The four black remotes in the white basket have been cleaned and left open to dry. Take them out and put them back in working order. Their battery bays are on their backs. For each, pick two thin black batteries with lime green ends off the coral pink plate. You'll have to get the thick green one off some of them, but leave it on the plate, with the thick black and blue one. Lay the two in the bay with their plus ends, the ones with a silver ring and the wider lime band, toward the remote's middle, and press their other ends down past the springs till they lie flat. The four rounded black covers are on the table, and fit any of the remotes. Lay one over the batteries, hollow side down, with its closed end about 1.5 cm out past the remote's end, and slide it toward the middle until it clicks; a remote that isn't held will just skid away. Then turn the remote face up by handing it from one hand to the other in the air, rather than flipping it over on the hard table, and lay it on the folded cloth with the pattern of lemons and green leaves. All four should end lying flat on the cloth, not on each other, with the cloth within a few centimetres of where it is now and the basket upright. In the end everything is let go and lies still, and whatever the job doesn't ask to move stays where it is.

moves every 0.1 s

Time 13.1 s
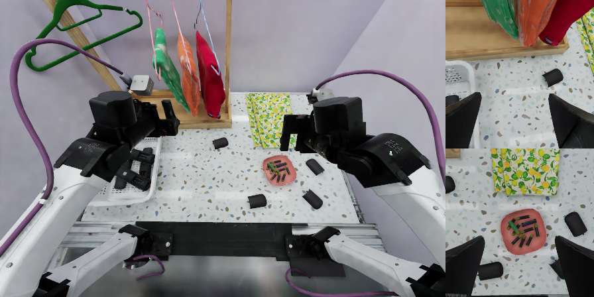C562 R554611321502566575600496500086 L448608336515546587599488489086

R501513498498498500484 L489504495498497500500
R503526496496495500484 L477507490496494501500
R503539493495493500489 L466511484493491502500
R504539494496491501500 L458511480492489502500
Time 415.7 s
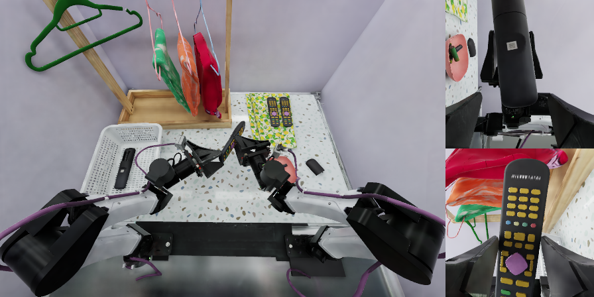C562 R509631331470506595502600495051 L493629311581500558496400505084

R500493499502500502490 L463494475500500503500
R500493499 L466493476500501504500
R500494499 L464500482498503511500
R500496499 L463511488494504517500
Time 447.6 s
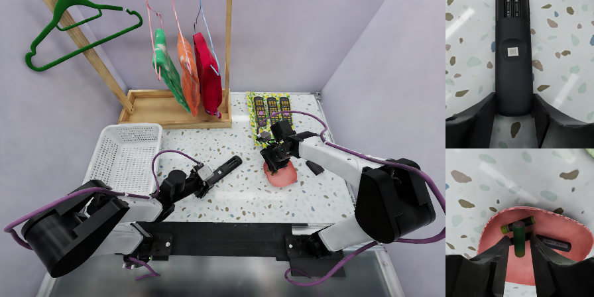C562 R551672320486597520581499559025 L483674306571545553560500420046

R500500498
R500500498
R500500498
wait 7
R501500498499500500475
R501500498499500500475
R501500499499500500486
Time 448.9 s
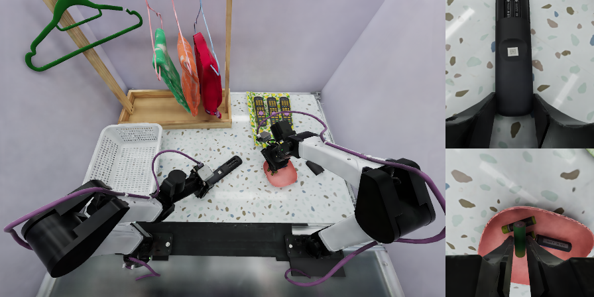C562 R551672320486597520580499559014 L483674306571545553560500420046

R501500499499500500487
R501500500500500500487
R501500500500500500487
R501493500500495500490
R502487499500491500490
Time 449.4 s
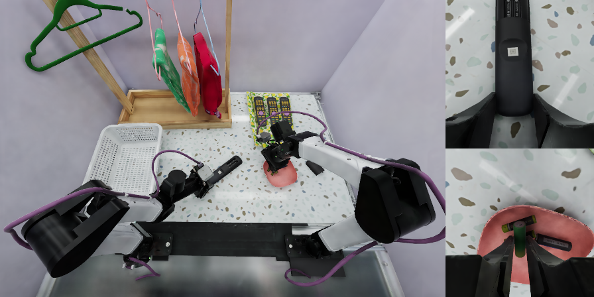C562 R552672319487597518579499561014 L483674306571545553560500420046

R505484496500483500490
R506482495501478501490
R508484493502473502490
R509487492502471503490
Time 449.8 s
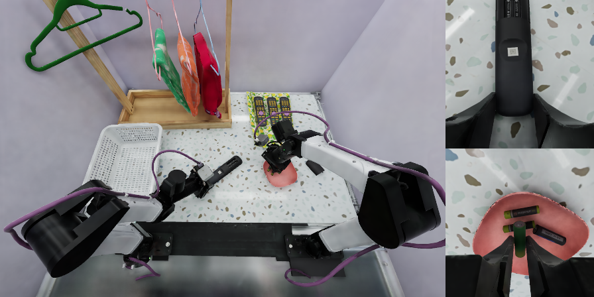C562 R553669317485598515565498576014 L483674306571545553560500420046

R512492490501470503490
R514498486500470503490
R514502481498469502490
R513504479498469502490
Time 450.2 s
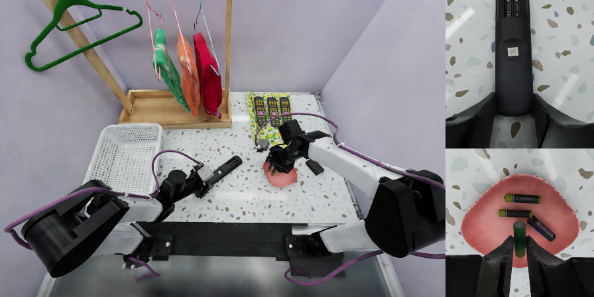C562 R557667315481598511541497591014 L483674306571545553560500420046

R512504481498469503490
R512505481498469503490
R511507482498469503490
R510510482498470503490
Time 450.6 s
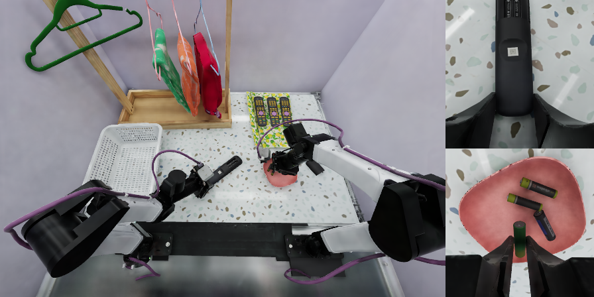C562 R561669312479598505513498599014 L483674306571545553560500420046

R506508485498477503490
R503508487498486504490
R501508489499493504490
R500508489498497504490
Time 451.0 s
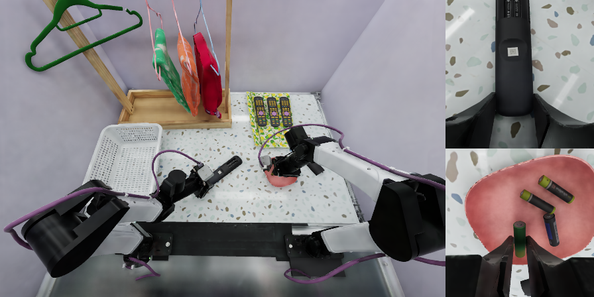C562 R562671310479598501498499600014 L483674306571545553560500420046

R499508492499499503490
R498507496500500504490
R498509496499501504490
R498511496499501503490
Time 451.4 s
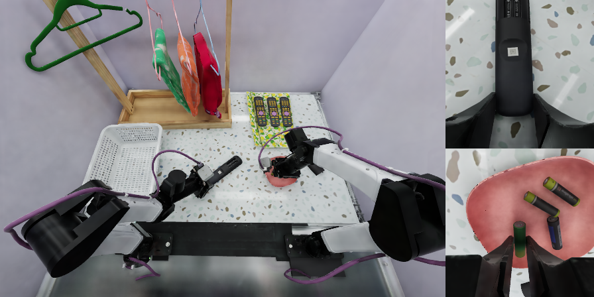C562 R562672310478598501496498600014 L483674306571545553560500420046

R498509496498501503490
R499509494498501503490
R499508493497501503490
R499508493497501503490
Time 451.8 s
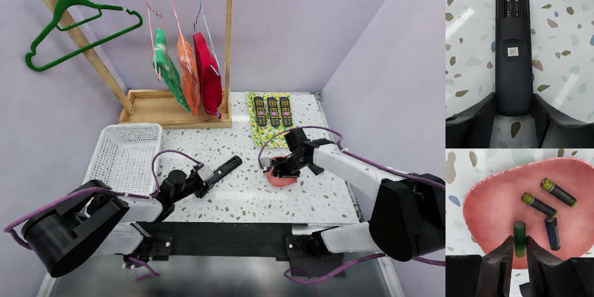C562 R562672310478598502496497600014 L483674306571545553560500420046

R500508492497501503514
R499508492497501503510
R500507493497501502509
R499504496
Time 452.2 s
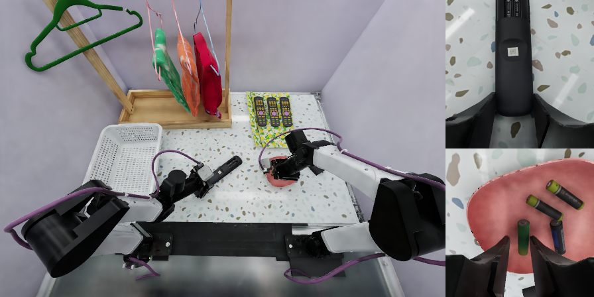C562 R562674309476597501497498600024 L483674306571545553560500420046

R499502498
hold
hold
hold
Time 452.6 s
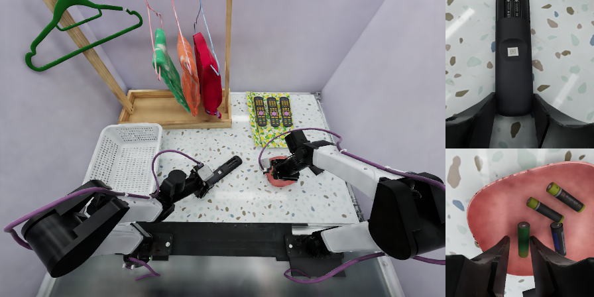C562 R561674309475597500497499600024 L483674306571545553560500420046

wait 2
R501489500500501500500
R501477500500503499500
R497471506503510497500
R492464516507516495500
R488464526512522492500
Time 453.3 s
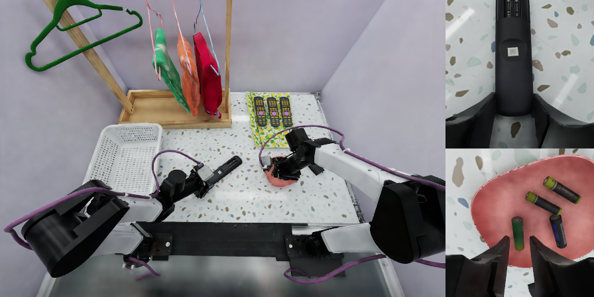C562 R561670310477597502505499600024 L483674306571545553560500420046

R485468530513525490500
R485473531513527490500
R486476534514528490500
R491482529512522492500
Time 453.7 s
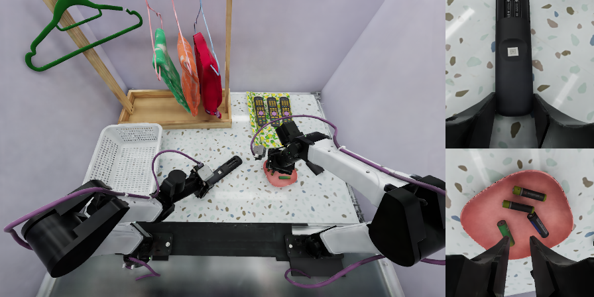C562 R556665315487598513525491596024 L483674306571545553560500420046

R492485528511521492500
R492486526511519493500
R490485528511518493500
R490485525511515494500
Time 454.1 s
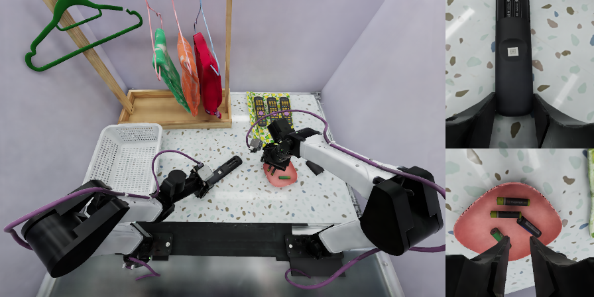C562 R554664320495598518538485591024 L483674306571545553560500420046

R493486521509532501500
R496486516507551508500
R496487514506567513500
R497488513505575516500
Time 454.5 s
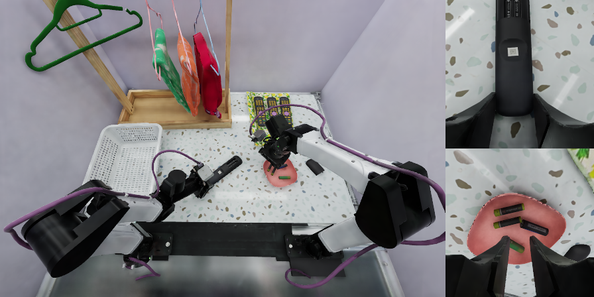C562 R553663321497598521572487568024 L483674306571546553560500420046

R499489512504580517500
R498489511503581518500
R496489511503582519500
R495489512503582519500
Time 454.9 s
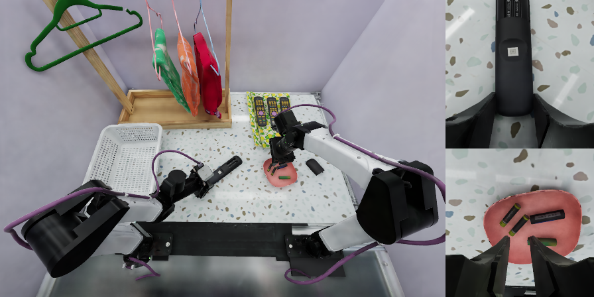C562 R554664322499598521600501500024 L483674306571546553560500420046

R494490513505563513500
R493492513507544507500
R492494513508527502500
R494495515509519499500
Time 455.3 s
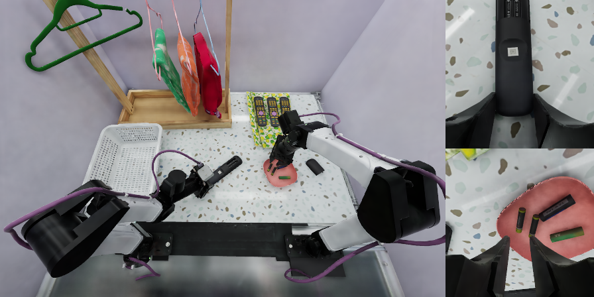C562 R552664323500598522590509458024 L483674306571546553560500420046

R495495516510515496500
R497495514509511496500
R498496511507507496500
R501496509506505496500
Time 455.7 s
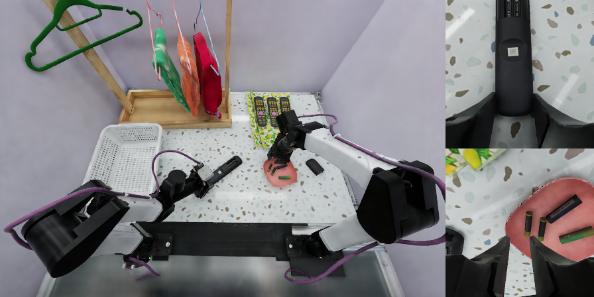C562 R551664325502597525586511451024 L483674306571545553560500420046

R502496508505504496500
R502496507505503496500
R501496507505502496500
R501496506504502496500
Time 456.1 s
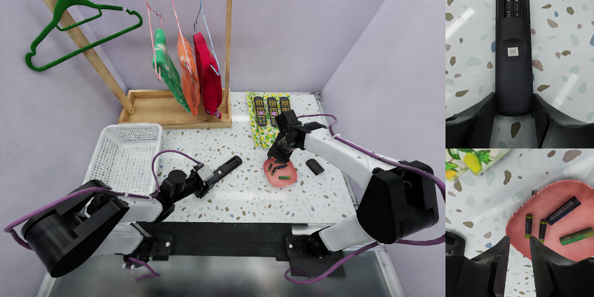C562 R551664326505596527586510449024 L483674306571546553560500420046

R501497505503501497500
R501497503
R501497503
R500497502
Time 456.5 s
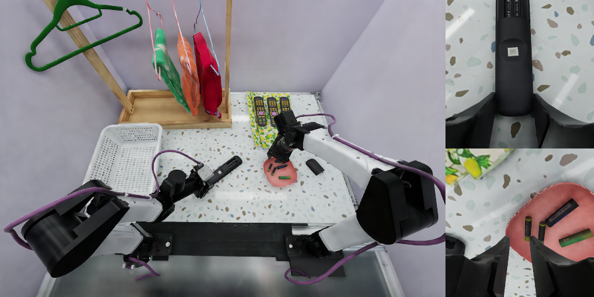C562 R552664327507596528585509448024 L483674306571546553560500420046

R499497502
R498497502
R498497502
R498497502
R498497502
R498497501
R499497502
R499497501
R499498501
hold
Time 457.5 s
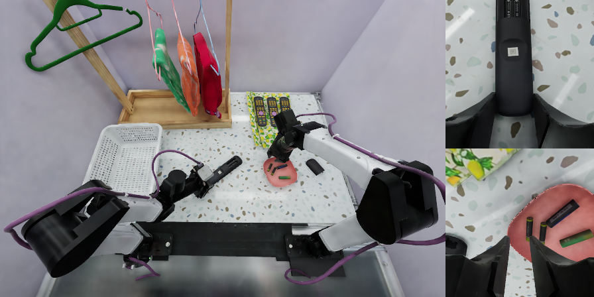C562 R551663327507595529585509449024 L483674306571546553560500420046

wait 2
R500507497498500500506
R501514495496500499506
R501520494494500499496
R502525492492500498492
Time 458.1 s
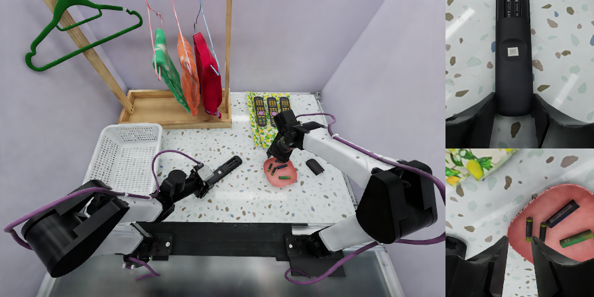C562 R552664327508596528585508448024 L483674306571546553560500420046

R502528491491500498493
R502526492492500498500
R502520493494500499500
R502518493495500499500
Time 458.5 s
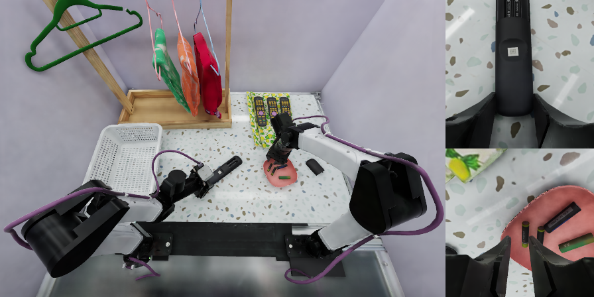C562 R552669326509597523585504448021 L483674306571546553560500420046

R502518493495500499500
R502518493495500499500
R502520492494500498500
R502520491494500498500
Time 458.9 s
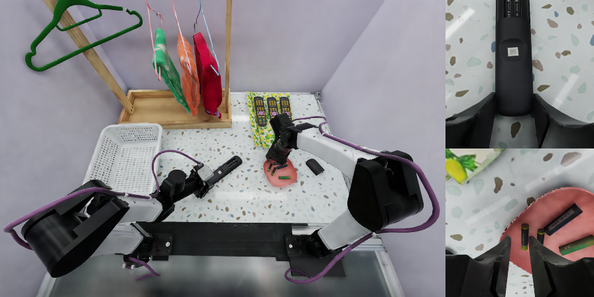C562 R552670326510597521585503448021 L483674306571546553560500420046

R502519491494500498500
R502519491494500498500
R502516492495500499500
R502514493495500499500
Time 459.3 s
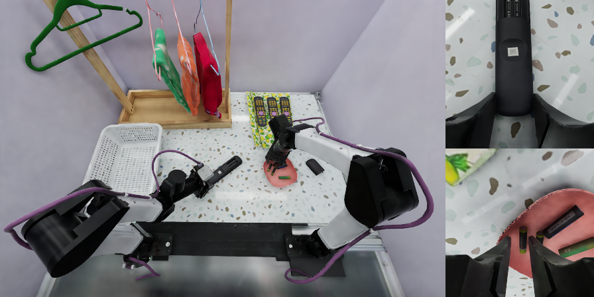C562 R552672325511598519585501448021 L483674306571546553560500420046

R502512493496500499500
R502512494496501499500
R502511494496501499500
R502511494496501499500
R502510494497500500500
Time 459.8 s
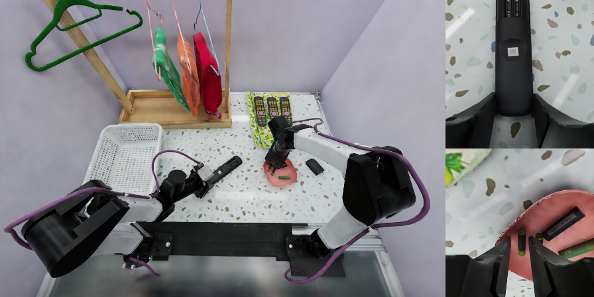C562 R552674325511598517585499448021 L483674306571546553560500420046

R501506495
R501503496
R501503496
R502503496
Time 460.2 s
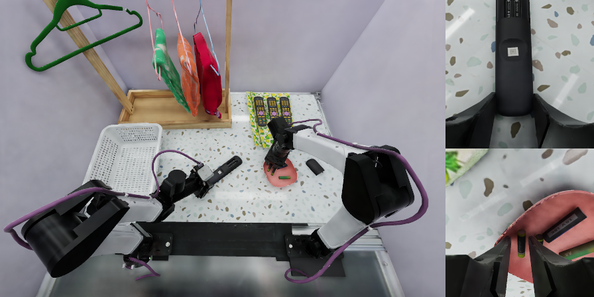C562 R552675324511598516586499448021 L483674306571546553560500420046

R501502497
R501501498
R501501498
R501501498
R501500498
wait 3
